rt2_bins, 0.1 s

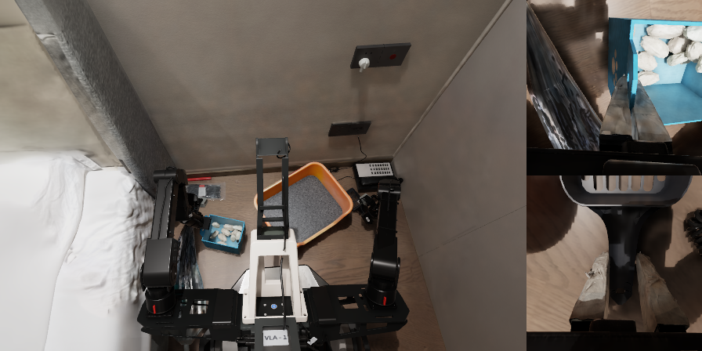R 328 -486 27, 30 16 -94, 52 -85 2, 23. L 274 276 134, 14 -25 -96, -25 -95 21, 3. Camera -161 28 1447, 45 -1 -89, -3 -100 0

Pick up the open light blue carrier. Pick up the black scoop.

0 128 128 127 128 128 128 255 128 128 128 128 128 128 255
